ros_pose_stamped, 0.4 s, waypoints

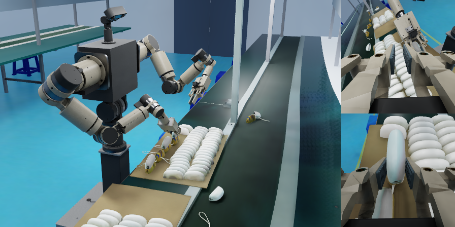R 329 78 70, -1 76 -65, 100 1 0, 26. L 404 146 235, -10 -87 -48, -90 29 -32, 13. Camera 948 -1674 861, -32 88 -34, 94 34 0
right_pose: {position: {x: 0.3294, y: 0.0779, z: 0.0696}, orientation: {x: -0.636, y: -0.647, z: -0.296, w: 0.298}}
right_gripper: {position: 0.0263}
left_pose: {position: {x: 0.4036, y: 0.1465, z: 0.2347}, orientation: {x: 0.441, y: -0.739, z: 0.403, w: 0.311}}
left_gripper: {position: 0.0134}

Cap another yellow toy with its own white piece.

right_pose: {position: {x: 0.3220, y: 0.0760, z: 0.0541}, orientation: {x: -0.633, y: -0.649, z: -0.294, w: 0.303}}
right_gripper: {position: 0.0000}
left_pose: {position: {x: 0.4036, y: 0.1463, z: 0.2347}, orientation: {x: 0.442, y: -0.739, z: 0.403, w: 0.311}}
left_gripper: {position: 0.0143}
